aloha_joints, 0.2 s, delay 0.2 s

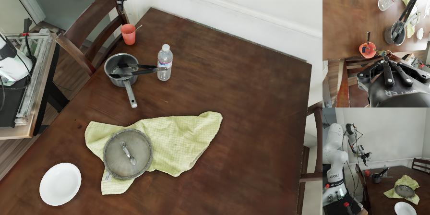R joints 38 23 -4 -106 -20 104 -109, 479 217 196, -12 -52 -84, -42 -74 52, 2. Camera 590 -560 705, 6 45 -89, 100 -7 3
[0.655, 0.408, -0.065, -1.858, -0.355, 1.824, -1.909, 0.02]

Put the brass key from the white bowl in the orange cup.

[0.648, 0.414, -0.063, -1.848, -0.350, 1.814, -1.926, 0.00]
